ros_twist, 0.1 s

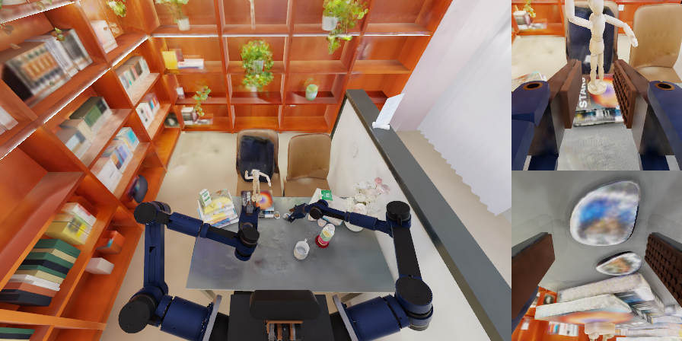R 592 -145 30, 27 46 -85, -86 50 0, 67. L 463 93 383, 89 -6 -45, -7 -100 1, 25. Camera -75 57 1256, 66 1 -75, 0 -100 -2

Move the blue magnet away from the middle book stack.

right_twist: {linear: {x: 0.002, y: 0.012, z: -0.010}, angular: {x: 0.00, y: 0.00, z: 0.00}}
right_gripper: {position: 0.068}
left_twist: {linear: {x: 0.000, y: 0.000, z: 0.000}, angular: {x: 0.00, y: 0.00, z: 0.00}}
left_gripper: {position: 0.025}
